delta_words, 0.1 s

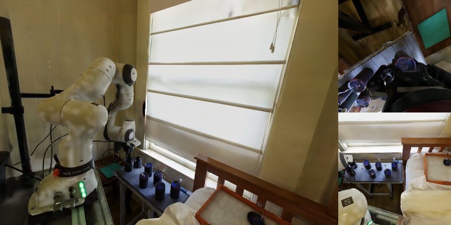R -265 636 935, -1 100 0, -34 0 94, 62. Camera 556, 2 22 97, 100 -7 0

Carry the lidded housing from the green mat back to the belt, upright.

R right 14 up 2 near 26 ccw 1 tipright 1 close 40
